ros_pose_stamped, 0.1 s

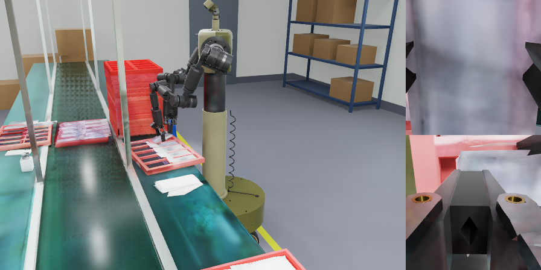R 341 29 79, 2 24 -97, 88 45 13, 0. L 397 52 36, -11 -6 -99, 50 -86 0, 62. Base. Camera 64 2202 849, 3 -94 -34, -100 -3 0
right_pose: {position: {x: 0.3414, y: 0.0291, z: 0.0790}, orientation: {x: -0.511, y: -0.850, z: -0.111, w: 0.054}}
right_gripper: {position: 0.0000}
left_pose: {position: {x: 0.3967, y: 0.0519, z: 0.0358}, orientation: {x: 0.963, y: 0.261, z: -0.063, w: 0.017}}
left_gripper: {position: 0.0619}
base: {forward: 0.0000, left: 0.0000, turn_left: 0.000}

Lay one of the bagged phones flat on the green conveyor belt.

right_pose: {position: {x: 0.3415, y: 0.0288, z: 0.0785}, orientation: {x: -0.511, y: -0.850, z: -0.111, w: 0.054}}
left_pose: {position: {x: 0.3963, y: 0.0526, z: 0.0371}, orientation: {x: 0.963, y: 0.261, z: -0.064, w: 0.015}}
left_gripper: {position: 0.0532}
base: {forward: 0.0000, left: 0.0000, turn_left: -0.001}
